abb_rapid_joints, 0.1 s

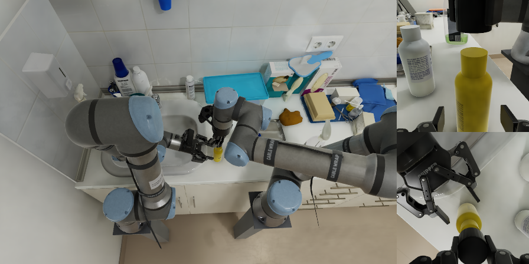R joints -27 -68 -131 -72 90 18, 261 -89 169, 0 0 -100, 71 -71 0, 33. L joints -88 -105 -149 -44 23 120, 266 -66 62, -15 -93 -34, -99 17 0, 67. Camera -195 12 1015, 52 -1 -85, -4 -100 -1
T_ROB_R: MoveAbsJ [-27.1,-67.5,-130.6,-71.8,90.0,17.6], vmax, fine, tool0;
T_ROB_R: g_MoveTo 33.1;
T_ROB_L: MoveAbsJ [-88.1,-104.8,-149.3,-44.4,23.0,120.4], vmax, fine, tool0;
T_ROB_L: g_MoveTo 67.5;

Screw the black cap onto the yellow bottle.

T_ROB_R: g_MoveTo 0.0;
T_ROB_L: MoveAbsJ [-90.3,-107.7,-149.7,-36.7,22.0,115.5], vmax, fine, tool0;
T_ROB_L: g_MoveTo 67.6;
